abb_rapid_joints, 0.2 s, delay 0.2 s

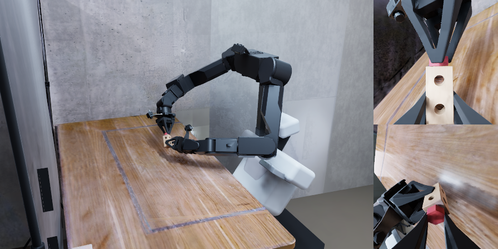R joints -58 26 74 -86 -106 -24 45, 484 14 113, 11 69 -71, 32 -70 -64, 21. L joints 20 -24 -35 83 -8 -20 13, 490 57 76, 63 -78 -8, -66 -48 -58, 29. Camera 978 1694 798, -31 -89 -34, -94 33 0
T_ROB_R: MoveAbsJ [-58.3,25.6,73.5,-85.7,-106.3,-23.9,45.4], vmax, fine, tool0;
T_ROB_R: g_MoveTo 21.1;
T_ROB_L: MoveAbsJ [20.2,-24.0,-35.2,82.8,-8.3,-19.7,12.7], vmax, fine, tool0;
T_ROB_L: g_MoveTo 29.1;

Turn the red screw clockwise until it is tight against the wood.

T_ROB_R: MoveAbsJ [-58.3,25.6,73.5,-85.8,-106.8,-24.6,45.2], vmax, fine, tool0;
T_ROB_R: g_MoveTo 49.5;
T_ROB_L: MoveAbsJ [20.5,-23.9,-35.5,82.7,-8.2,-20.2,13.4], vmax, fine, tool0;
T_ROB_L: g_MoveTo 0.0;
